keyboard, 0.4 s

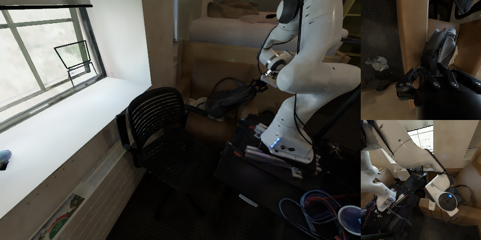R 610 578 1072, -33 93 16, -88 -36 31, 49. Camera 620, 1 64 77, 100 -2 0

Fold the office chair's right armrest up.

> x1
